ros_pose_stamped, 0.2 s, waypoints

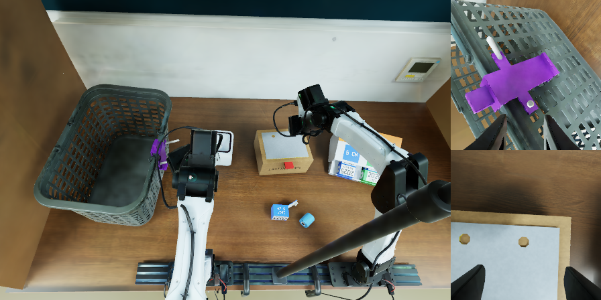R 463 -85 178, 48 3 -88, 14 -99 4, 61. L 249 321 293, 57 46 -68, -58 -36 -73, 29. Camera -119 211 940, 54 -3 -84, 0 -100 4
right_pose: {position: {x: 0.4634, y: -0.0851, z: 0.1780}, orientation: {x: 0.966, y: 0.073, z: 0.247, w: 0.002}}
right_gripper: {position: 0.0609}
left_pose: {position: {x: 0.2485, y: 0.3214, z: 0.2932}, orientation: {x: -0.810, y: 0.431, z: -0.158, w: 0.366}}
left_gripper: {position: 0.0287}

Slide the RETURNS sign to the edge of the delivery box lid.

right_pose: {position: {x: 0.4776, y: -0.0648, z: 0.1685}, orientation: {x: 0.971, y: 0.057, z: 0.231, w: -0.008}}
right_gripper: {position: 0.0598}
left_pose: {position: {x: 0.2486, y: 0.3213, z: 0.2931}, orientation: {x: -0.810, y: 0.431, z: -0.158, w: 0.366}}
left_gripper: {position: 0.0291}
